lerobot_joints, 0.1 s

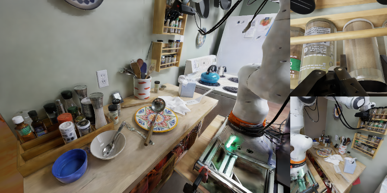R joints 32 -4 -52 -94 9 136 -16, 671 -234 560, 68 -10 -73, 16 99 1, 45. Camera 17 634 456, 63 -63 -46, -70 -72 3
{"j1.pos": 31.9, "j2.pos": -3.7, "j3.pos": -52.0, "j4.pos": -94.2, "j5.pos": 8.7, "j6.pos": 135.6, "j7.pos": -16.4, "grip.pos": 51}

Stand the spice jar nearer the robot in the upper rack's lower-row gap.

{"j1.pos": 31.9, "j2.pos": -4.4, "j3.pos": -51.8, "j4.pos": -94.9, "j5.pos": 8.5, "j6.pos": 135.8, "j7.pos": -16.5, "grip.pos": 6}
